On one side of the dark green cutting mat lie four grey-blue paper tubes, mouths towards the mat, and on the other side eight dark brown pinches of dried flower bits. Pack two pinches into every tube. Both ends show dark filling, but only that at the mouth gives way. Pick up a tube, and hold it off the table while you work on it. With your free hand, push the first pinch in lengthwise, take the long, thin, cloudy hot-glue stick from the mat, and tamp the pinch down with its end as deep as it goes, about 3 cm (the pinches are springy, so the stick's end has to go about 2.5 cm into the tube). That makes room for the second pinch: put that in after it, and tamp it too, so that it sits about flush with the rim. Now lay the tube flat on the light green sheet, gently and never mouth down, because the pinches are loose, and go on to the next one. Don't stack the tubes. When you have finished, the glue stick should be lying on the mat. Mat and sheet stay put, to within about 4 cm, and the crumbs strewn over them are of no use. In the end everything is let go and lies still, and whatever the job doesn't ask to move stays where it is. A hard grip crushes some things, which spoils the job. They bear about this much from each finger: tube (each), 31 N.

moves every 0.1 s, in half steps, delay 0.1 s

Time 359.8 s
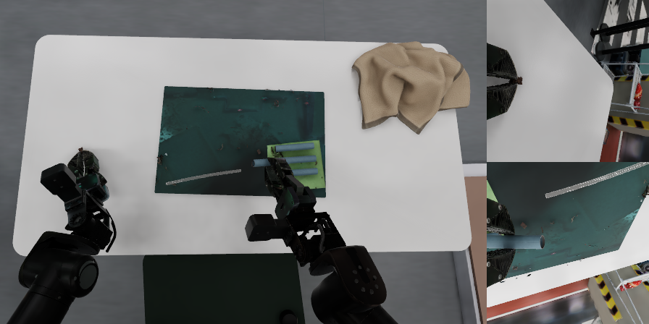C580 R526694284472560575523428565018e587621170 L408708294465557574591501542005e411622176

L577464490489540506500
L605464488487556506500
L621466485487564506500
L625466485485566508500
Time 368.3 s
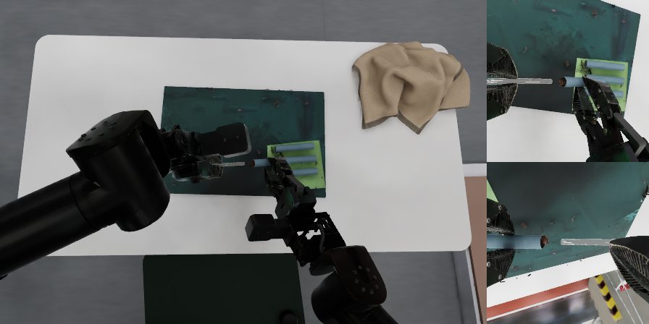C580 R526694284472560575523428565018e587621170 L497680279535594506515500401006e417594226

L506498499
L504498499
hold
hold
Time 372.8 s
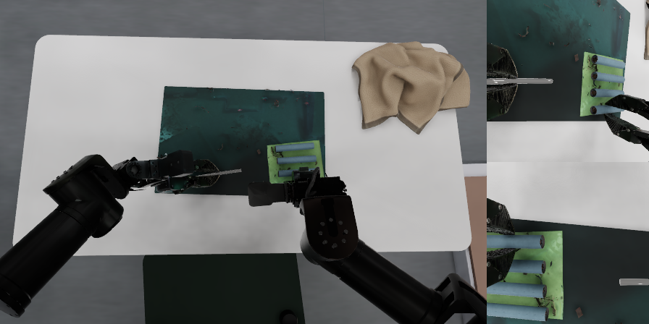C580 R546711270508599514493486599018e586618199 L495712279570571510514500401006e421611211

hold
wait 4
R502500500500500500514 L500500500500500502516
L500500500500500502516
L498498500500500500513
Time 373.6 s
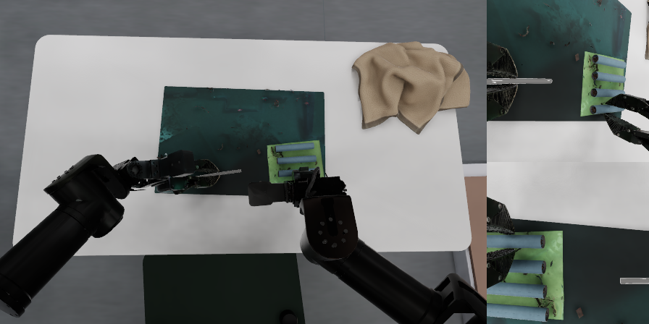C580 R547711270508599514493486599026e586618199 L496711279570571510514500401016e421611211

R500498500500500500495 L494502501500498500506
R502492498500500500492 L496496501
R502486498500500500493 L500488498
R505472495 L500470498
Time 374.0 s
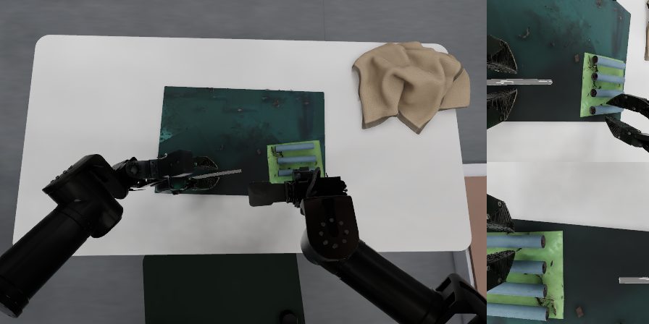C580 R547710270508599514493486599024e587618198 L495711279570571510514500401021e419611211

R505458495 L496454499
R530450495 L473446496
R554448496 L452444491
R584450495 L423450484
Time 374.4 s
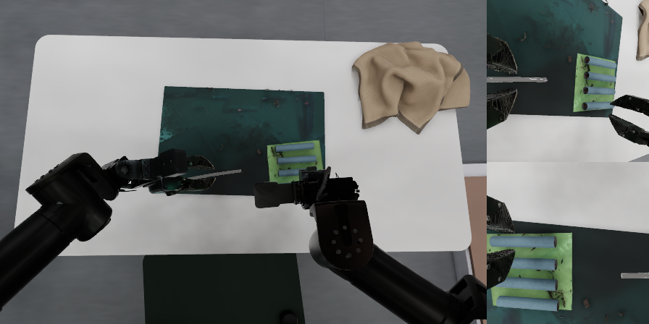C580 R550701269508599514493486599022e593615197 L491702277570571510514500401021e410608208

R594454496 L412450479
R601456497 L407454476
R595456498 L415456475
R570468497 L439468483
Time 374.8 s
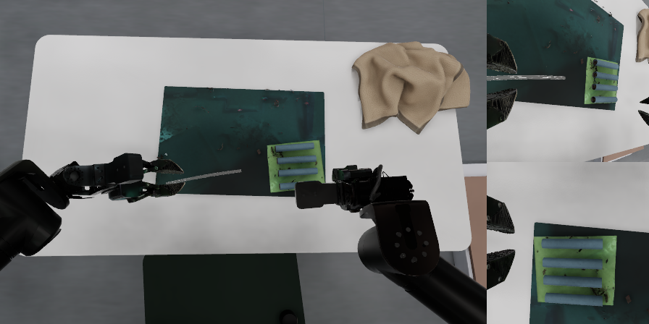C580 R571691268507599514493486599022e607605193 L471692272570571510514500401021e394600201

R548478499 L460480490
R520492497 L487488492
R508496501 L495496497
Le503508493
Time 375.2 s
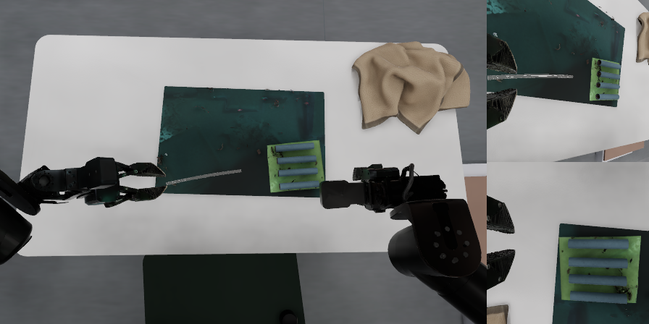C580 R577688268508599514494486599022e612600191 L465689271570571510515500401021e389597198

hold
L506498499
L506498499
hold
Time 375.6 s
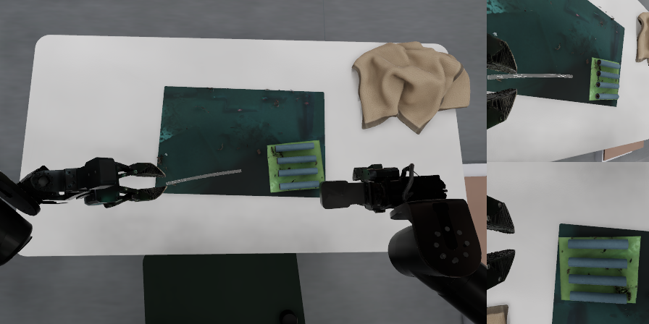C580 R577688268508599514493486599022e612600191 L465689271570571510515500401021e389598197

hold
hold
hold
hold
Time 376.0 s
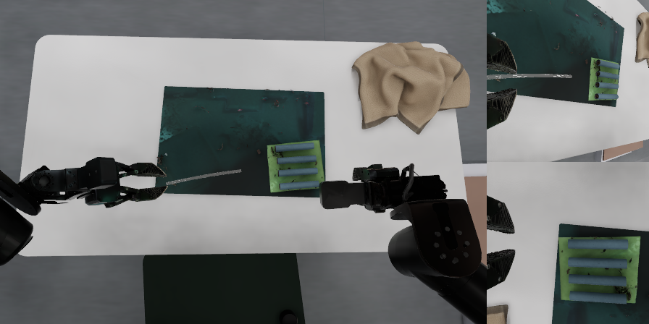C580 R577688268508599514493486599022e612600191 L466689271570571510515500401021e389598197

hold
hold
hold
hold
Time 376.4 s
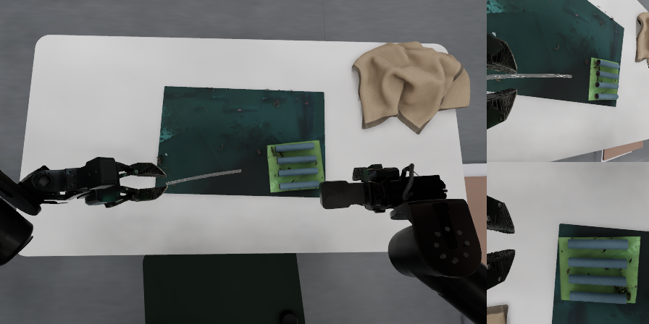C580 R577688268508599514493486599022e612600191 L466689271570571510515500401021e389598197

hold
hold
hold
hold
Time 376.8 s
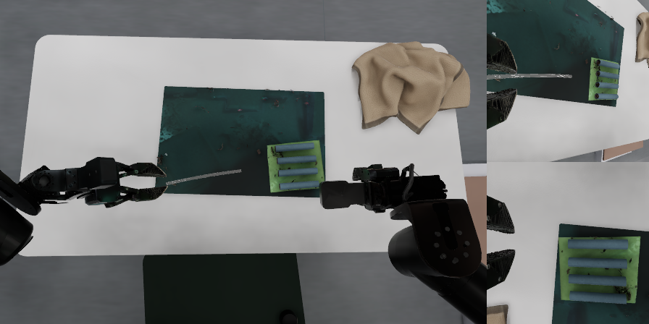C580 R577688268508599514493486599022e612600191 L466689271570571510515500401021e389598197

hold
hold
hold
hold
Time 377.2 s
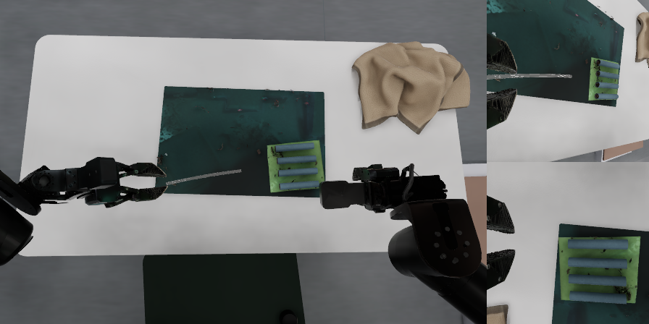C580 R577688268508599514493486599022e612600191 L466689271570571510515500401021e389598197

done
